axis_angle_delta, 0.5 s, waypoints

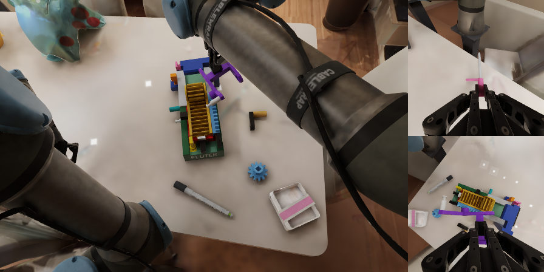R 574 105 229, -15 14 -98, 80 60 -4, 15. L 260 522 55, -51 -26 -82, -56 82 10, 16. Camera 84 12 758, 45 15 -88, 16 -98 -8

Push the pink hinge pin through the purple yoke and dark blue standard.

right position: 3.8 9.0 -2.2; rotation: 0.24 0.04 -0.97 23.0; gripper: 0.0
left position: 0.0 0.0 0.0; gripper: 0.0
